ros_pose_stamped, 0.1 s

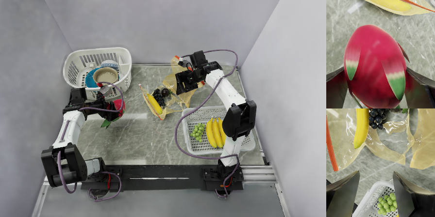R 391 -104 197, 28 51 -81, 52 -79 -32, 54. L 291 241 169, 50 -70 -51, -70 -67 24, 79. Camera -174 12 962, 51 -2 -86, -1 -100 1
right_pose: {position: {x: 0.3913, y: -0.1036, z: 0.1971}, orientation: {x: -0.924, y: -0.230, z: -0.209, w: 0.223}}
right_gripper: {position: 0.0542}
left_pose: {position: {x: 0.2912, y: 0.2412, z: 0.1688}, orientation: {x: 0.821, y: -0.284, z: 0.402, w: 0.288}}
left_gripper: {position: 0.0787}

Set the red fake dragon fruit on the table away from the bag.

right_pose: {position: {x: 0.4178, y: -0.0834, z: 0.1814}, orientation: {x: -0.922, y: -0.229, z: -0.225, w: 0.219}}
right_gripper: {position: 0.0549}
left_pose: {position: {x: 0.2747, y: 0.2610, z: 0.1542}, orientation: {x: 0.808, y: -0.301, z: 0.407, w: 0.303}}
left_gripper: {position: 0.0379}
